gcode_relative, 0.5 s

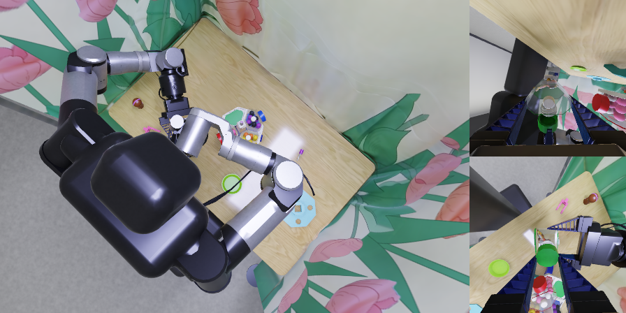R 188 103 191, -14 27 -95, 53 83 16, 44. L 186 129 129, -56 -73 -39, 83 -50 -25, 82. Camera 157 -153 1235, 9 8 -99, 68 -73 0

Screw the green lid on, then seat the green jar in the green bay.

T1 G91 G1 X-1.4 Y3.4 Z-13.0 A0.4 B0.5 C0.5 S0.0
T2 G91 G1 X0.0 Y0.0 Z0.0 A0.0 B0.0 C0.0 S41.6
